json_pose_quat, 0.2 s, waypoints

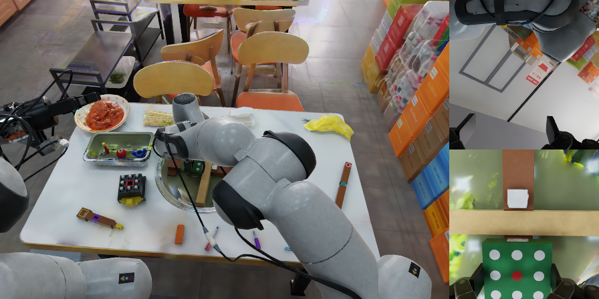R 562 179 2, 1 0 -100, -100 6 0, 79. L 427 360 462, 49 -87 5, 71 37 -59, 89. Camera -120 -2 952, 63 5 -78, 8 -100 0
{"right": {"position": [0.562, 0.179, 0.002], "rotation": [0.003, -0.686, 0.728, 0.000], "gripper": 0.079}, "left": {"position": [0.427, 0.360, 0.462], "rotation": [0.480, 0.143, 0.676, -0.541], "gripper": 0.089}}

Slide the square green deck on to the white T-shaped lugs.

{"right": {"position": [0.560, 0.156, -0.008], "rotation": [-0.005, -0.685, 0.729, -0.002], "gripper": 0.039}, "left": {"gripper": 0.090}}
